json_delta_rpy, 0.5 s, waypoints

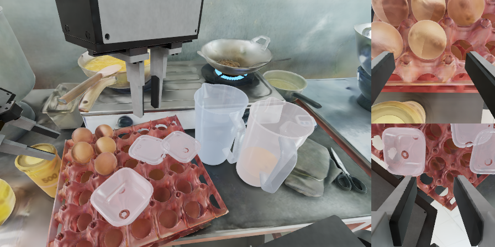R 341 -38 323, -9 14 -99, 62 -77 -17, 26. L 436 155 200, 3 -65 -76, -100 -5 0, 51. Base. Head -18 42. Camera 138 -25 462, 71 -23 -66, -30 -95 1

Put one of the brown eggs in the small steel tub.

{"right": {"position": {"x": -12.0, "y": 25.2, "z": -60.7}, "rotation": {"roll": 0.0, "pitch": 0.7, "yaw": -0.4}}, "left": {"position": {"x": -0.4, "y": -0.4, "z": 0.4}, "rotation": {"roll": 0.0, "pitch": 0.1, "yaw": 0.0}, "grip": 0.62}, "base": {"forward": -0.1, "left": -0.2, "turn_left": 0.0}, "head": {"pan": 0.1, "tilt": 0.0}}
